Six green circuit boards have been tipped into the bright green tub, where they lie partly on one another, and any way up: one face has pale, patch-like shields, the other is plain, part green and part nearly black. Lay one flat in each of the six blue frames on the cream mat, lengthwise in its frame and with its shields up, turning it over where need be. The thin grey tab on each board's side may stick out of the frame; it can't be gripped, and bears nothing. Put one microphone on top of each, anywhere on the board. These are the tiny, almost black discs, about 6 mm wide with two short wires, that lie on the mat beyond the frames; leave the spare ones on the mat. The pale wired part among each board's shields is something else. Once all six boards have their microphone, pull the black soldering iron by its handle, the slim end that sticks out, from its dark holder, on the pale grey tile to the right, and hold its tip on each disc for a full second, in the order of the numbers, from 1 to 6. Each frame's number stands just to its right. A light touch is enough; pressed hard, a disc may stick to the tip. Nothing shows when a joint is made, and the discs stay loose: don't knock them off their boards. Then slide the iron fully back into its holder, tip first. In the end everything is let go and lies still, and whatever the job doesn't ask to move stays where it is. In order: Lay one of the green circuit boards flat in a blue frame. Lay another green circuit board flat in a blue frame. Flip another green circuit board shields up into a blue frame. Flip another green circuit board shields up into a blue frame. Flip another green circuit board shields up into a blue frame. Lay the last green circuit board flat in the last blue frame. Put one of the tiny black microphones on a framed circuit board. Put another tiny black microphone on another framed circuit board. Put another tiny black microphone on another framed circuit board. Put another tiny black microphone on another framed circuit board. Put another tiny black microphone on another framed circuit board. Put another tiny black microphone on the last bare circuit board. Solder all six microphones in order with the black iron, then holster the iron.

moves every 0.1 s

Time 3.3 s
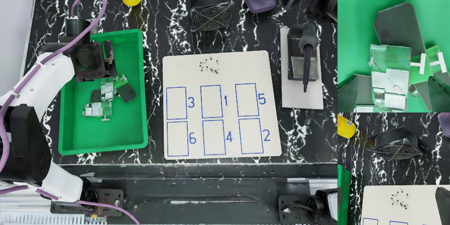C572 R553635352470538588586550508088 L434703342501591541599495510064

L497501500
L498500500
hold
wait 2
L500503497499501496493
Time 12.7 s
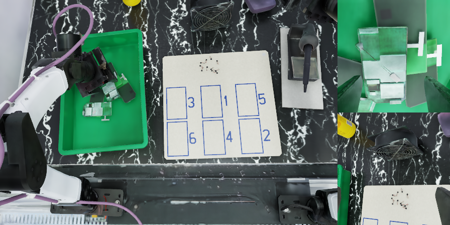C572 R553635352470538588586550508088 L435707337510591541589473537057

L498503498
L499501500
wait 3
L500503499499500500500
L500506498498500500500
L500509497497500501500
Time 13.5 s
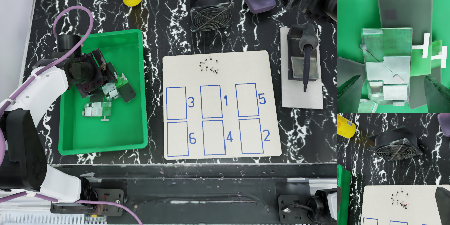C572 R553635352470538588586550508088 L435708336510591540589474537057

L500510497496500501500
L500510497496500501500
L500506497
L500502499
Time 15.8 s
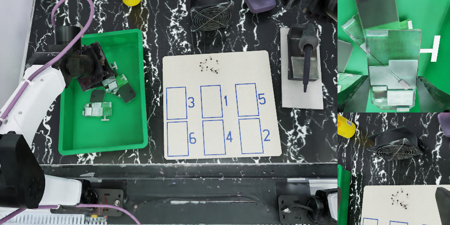C572 R553635352470538588586550508088 L441694334511589544592474530043

L539476464497508506490
L532487467497504506490
L520491477498501505490
L521493477499501505490
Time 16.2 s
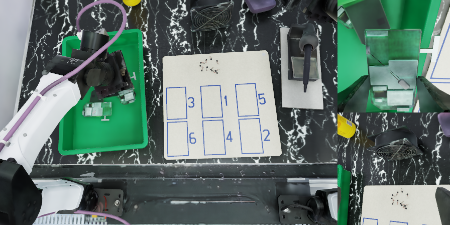C572 R553635352470538588586550508088 L454690325512591540595478521043

L522495476499501505490
L527496472499502506490
L522496476500501505490
L521496477500500505490
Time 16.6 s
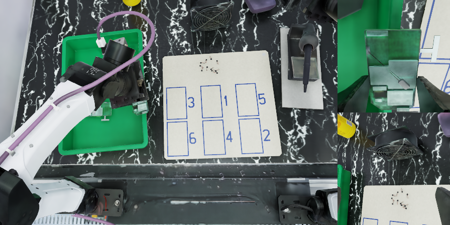C572 R553635352470538588586550508088 L463690317511592537597482516043

L521496477500500505490
L526496474500501505490
L522495479501501504490
L521496481501500504490
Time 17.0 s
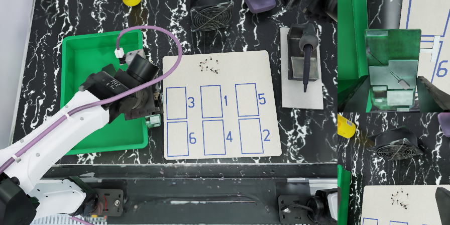C572 R553635352470538588586550508088 L472691309510593535598485511043

L523496482501500505490
L529497479501501506490
L526497484501501505490
L523504488502500504490
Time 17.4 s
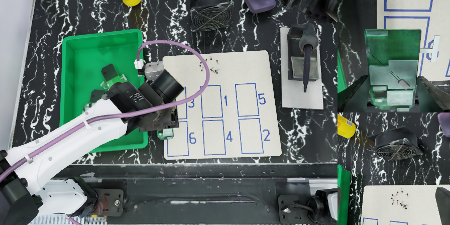C572 R553635352470538588586550508088 L481692300508594533599489506043

L520512490502500504490
L522518489502501505490
L521517491502502504490
L514519497503500503490
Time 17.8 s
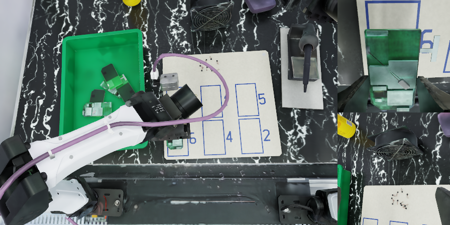C572 R553635352470538588586550508088 L487698295506595531600493502043

L507519503503499501490
L503520505504499501490
L502520505503500502490
L503516506503500502490
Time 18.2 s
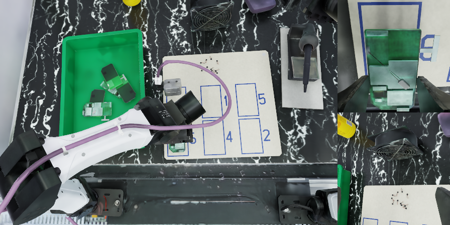C572 R553635352470538588586550508088 L488704295505595531600494503043

L504512506503500501490
L503510505503500501490
L501510503503500502490
L501510503503501502490
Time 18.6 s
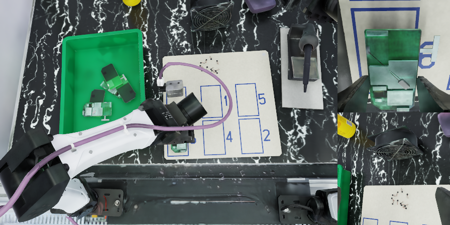C572 R553635352470538588586550508088 L489707295506595531600493502043

L501510503503501502490
L500508503503500502490
L500505504503500502490
L499502504503500502490
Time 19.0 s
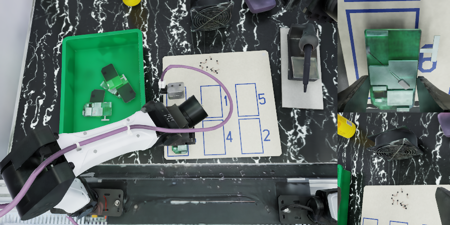C572 R553635352470538588586550508088 L490709295506595532600493501043

L499501504502500502490
L498501504502500503490
L498501504502500503490
L498501503502500502490
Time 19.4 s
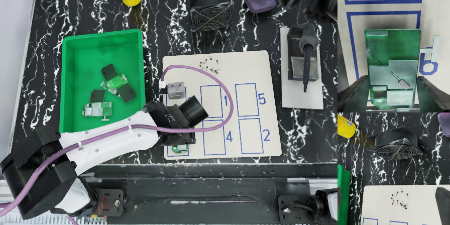C572 R553635352470538588586550508088 L489710295505595532600495502043

L499499503
L500498502
L501498501
L501498501
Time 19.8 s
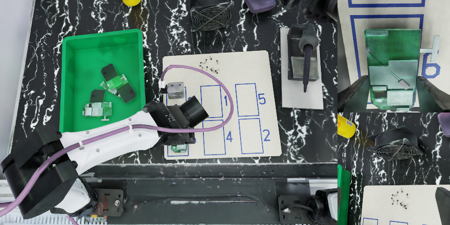C572 R553635352470538588586550508088 L489710295504594533600496502043

L501498500
L501498500
L501498500
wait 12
L500502500499500501490
L499505500499500502490
L498508500498500503490
L497511500497500504490
L497514500497499505490
L496515499497500505490
L496513498497500505490
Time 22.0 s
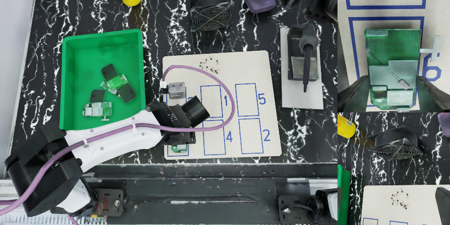C572 R553635352470538588586550508088 L489711296502595532600497502043

L496509499498500504490
L497508499498499503490
L497508500498499503490
L497508500498499503490
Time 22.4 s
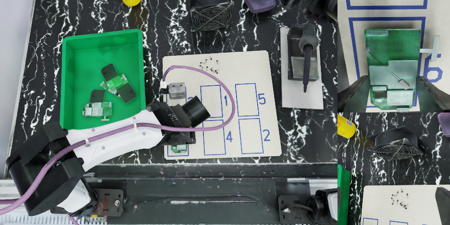C572 R553635352470538588586550508088 L489712295501595532600498502043

L497507499498500503490
L498504499
hold
hold
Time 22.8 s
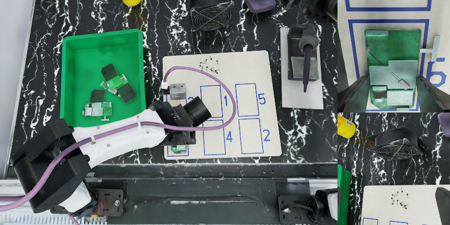C572 R553635352470538588586550508088 L489713295500595531600500502043

hold
hold
L499501500500500500521
L500501500500500500521
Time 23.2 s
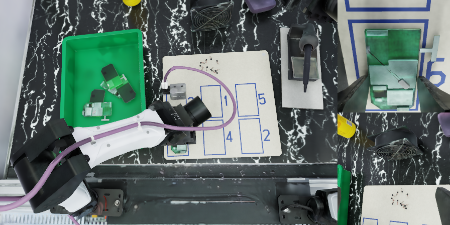C572 R553635352470538588586550508088 L489713295500595531600500502053

L500500500500500500519
hold
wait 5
L504480502504501494500
L508459505507503489500
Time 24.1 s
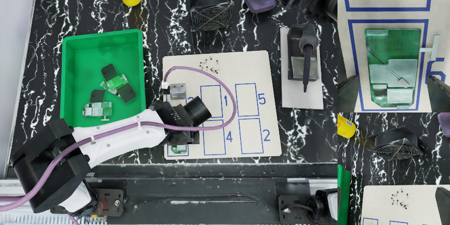C572 R553635352470538588586550508088 L489712295501595531600499501063

L508444505508511490500
L507436505507519493500
L494444507505525498500
L478458507502529503500
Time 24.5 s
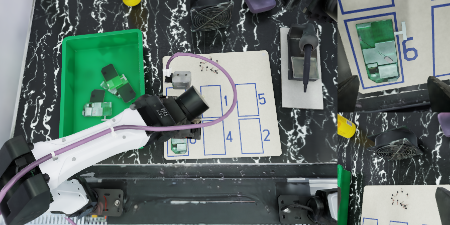C572 R553635352470538588586550508088 L491695298513592538599492485063

L460474508501530506500
L455480511501531505500
L468487507501525503500
L467495505500526503500
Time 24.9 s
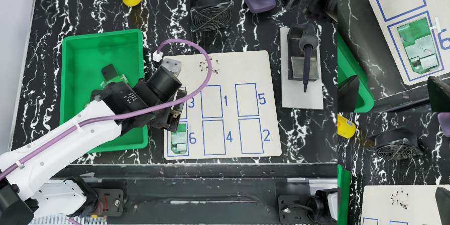C572 R553635352470538588586550508088 L479688304517591537593497464063

L465502503500528504500
L470504502499523503500
L467501506501524502500
L469500506501527502500
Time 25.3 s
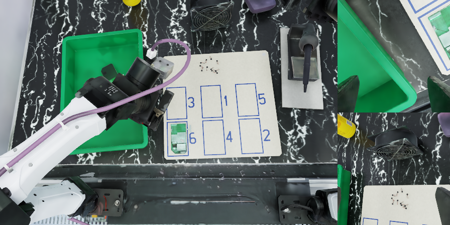C572 R553635352470538588586550508088 L469688306519592533584502446063

L475502504501523501500
L470502506501524501500
L469502505501528501500
L475502503500524500500
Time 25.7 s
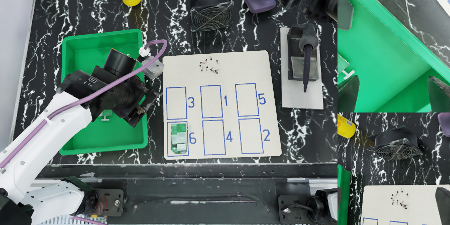C572 R553635352470538588586550508088 L458688311522593530573505431063

L471502505501525500500
L471502505501528500500
L478502502501524499500
L473502505501525500500
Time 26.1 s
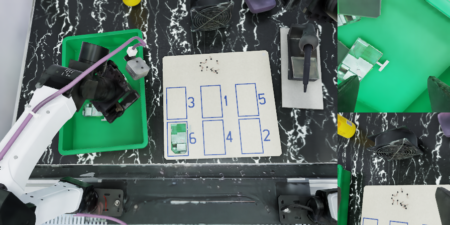C572 R553635352470538588586550508088 L448689314524594526559508419063

L474502507502529500500
L481502506501525499500
L476504510502525499500
L477506512502528499500
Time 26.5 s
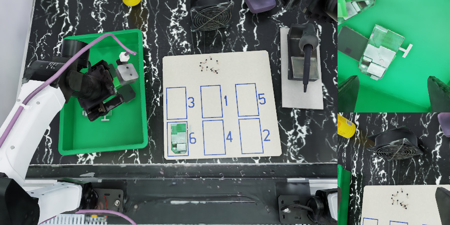C572 R553635352470538588586550508088 L438690316525595521540509409063

L484505510502524497500
L482512511502524498500
L488517509503525498500
L490517508503523497500
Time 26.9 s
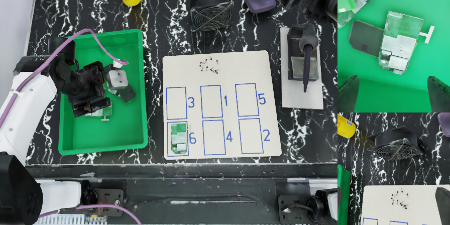C572 R553635352470538588586550508088 L430694319527595515521510403063

L493520505503518497500
L500521503503515496500
L504522501502511496500
L505521500501508496500
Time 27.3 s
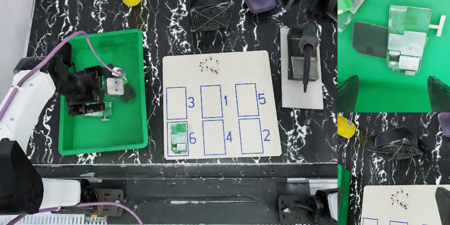C572 R553635352470538588586550508088 L428699320527595513507511401063

L505518500501506495500
L505515499501504495500
L505515498501504495500
L505515498500503495500
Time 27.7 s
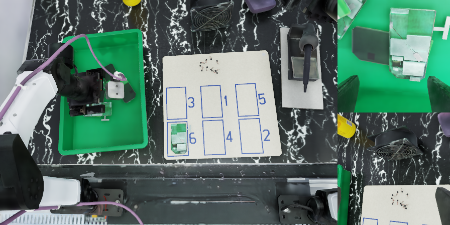C572 R553635352470538588586550508088 L427703321527595513503513401063

L505515497500503495500
L505513497499502495500
L505510496499501495500
L506507496499501495500
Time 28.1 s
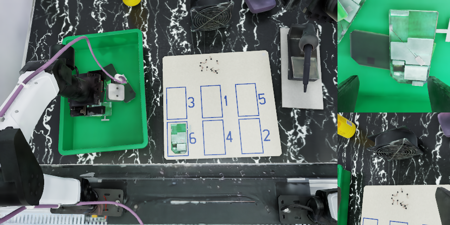C572 R553635352470538588586550508088 L427705321527595512500513401063

L506506495499500495500
L506505495499500495500
L506505495499500495500
L506504495499500495500
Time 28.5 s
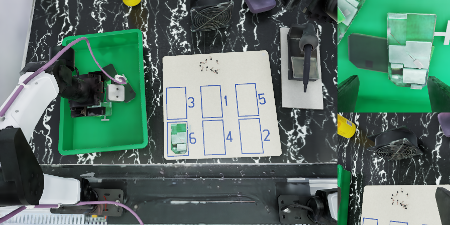C572 R553635352470538588586550508088 L427706321529595512500512401063

L504503497500500496500
L503501499
hold
hold
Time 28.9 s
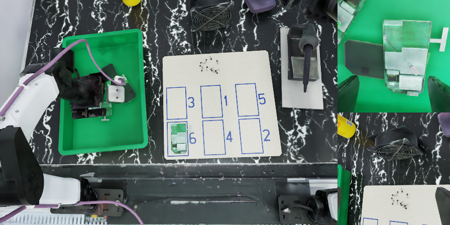C572 R553635352470538588586550508088 L428707320532594512501512401063

hold
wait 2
L499504498498500501493
L499508496496500501493
L499512495494500501495
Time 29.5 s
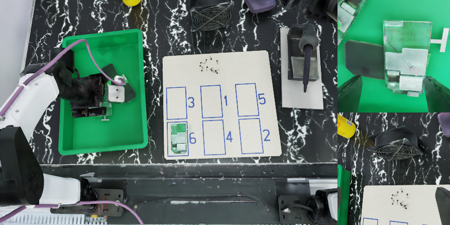C572 R553635352470538588586550508088 L428707320532594511501512401057

L499514495493500501500
L499514495493500501500
L499511496495500501500
L498510497495500501500
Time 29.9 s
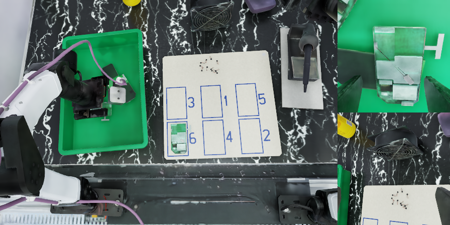C572 R553635352470538588586550508088 L428711319533594506501506400057

L498509498496500502500
L498508498496500502500
L498504500
L498502500
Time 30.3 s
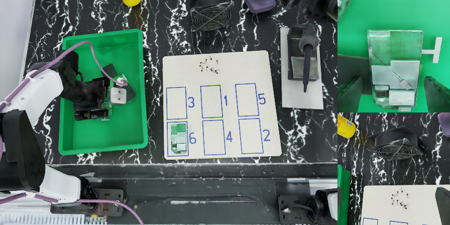C572 R553635352470538588586550508088 L429712318533594504501503400057

L498501501
L498501501
L498501501
L498500501
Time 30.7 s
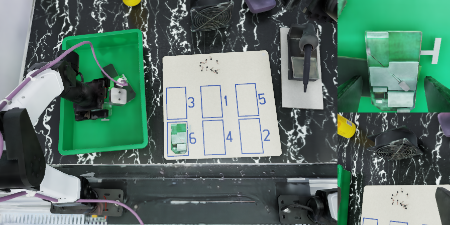C572 R553635352470538588586550508088 L428713318533595502501502400057

L498498502
L498498502
L499498502
hold
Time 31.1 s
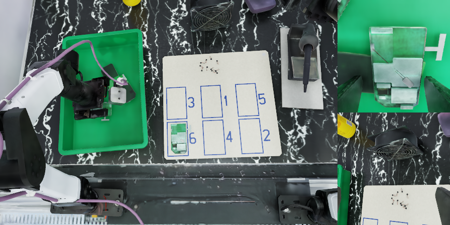C572 R553635352470538588586550508088 L428713319531595503501503400057

hold
L501500498
hold
L501500499500500499473
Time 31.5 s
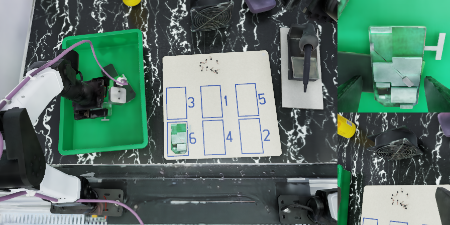C572 R553635352470538588586550508088 L428713318531595503501503400054

L501500499500500499473
L501500499500500499480
L501500500500500499487
L501500500500500499487
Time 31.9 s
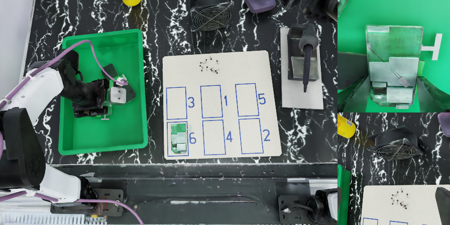C572 R553635352470538588586550508088 L428713318531595503501503400043

L501500499500500499487
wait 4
L501491503504500500490
L501483506508500500490
L501468508510495500490
L500455510512490500490
L502449508508482499490
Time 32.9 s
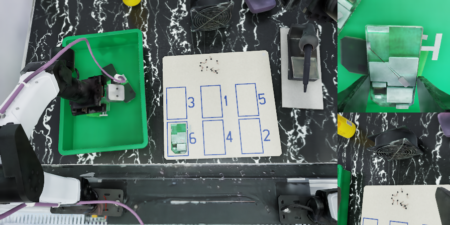C572 R553635352470538588586550508088 L428705320531594512505511401043

L504448507504477498490
L516455504500473497490
L527464500497471497490
L536475498496469497490
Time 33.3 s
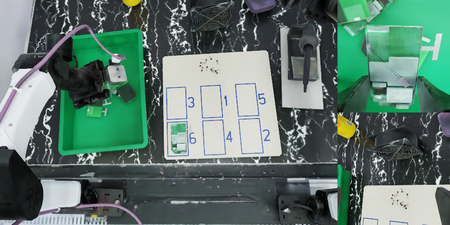C572 R553635352470538588586550508088 L434693322531593519526511404043

L539481500497467498490
L538487503499465499490
L538488507501464499490
L539489512503463499490
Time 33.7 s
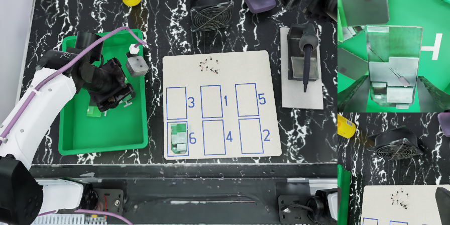C572 R553635352470538588586550508088 L448691318527594518549503413043

L540490516504463499490
L542492518504463499490
L543495518504463499490
L543496518504463498490
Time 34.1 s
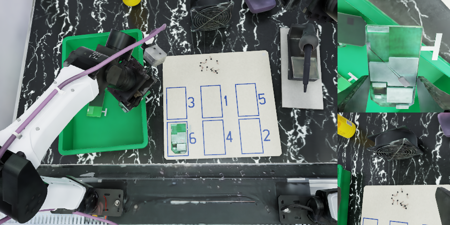C572 R553635352470538588586550508088 L462690318521595522571500430043

L543495518505462498490
L543496519505462498490
L544499519505463498490
L542506517505463498490
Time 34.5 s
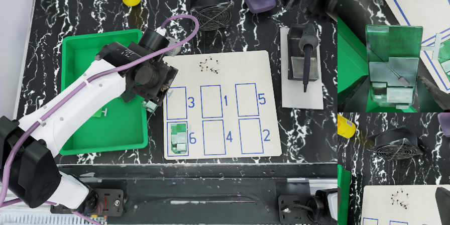C572 R553635352470538588586550508088 L476691319515595526588499453043

L540513516505464498490
L532521515505464498490
L526524517506467497490
L519519519507472497490
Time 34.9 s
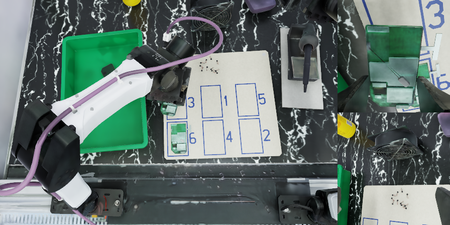C572 R553635352470538588586550508088 L485698318507596525598498479043

L513517520508478497490
L508516518508484499490
L505516516508488499490
L502517513507491501490
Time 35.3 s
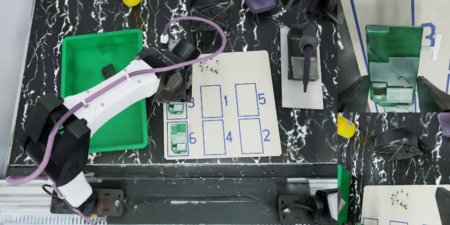C572 R553635352470538588586550508088 L488703320506596527600495493043

L500517511507492501490
L500515511507493502490
L500514511506494502490
L500513511506495502490
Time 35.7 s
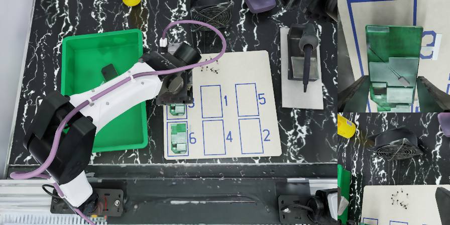C572 R553635352470538588586550508088 L489706321505596528600495498043

L499513510506495502490
L498511510506496502490
L497508509506496502490
L498506510506497502490
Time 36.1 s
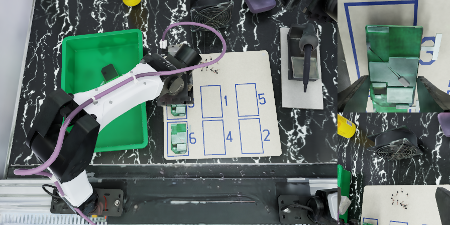C572 R553635352470538588586550508088 L489708321505596528600495500043

L497505509506497502490
L497504509506498503490
L496504509506498503490
L497503508505498503490
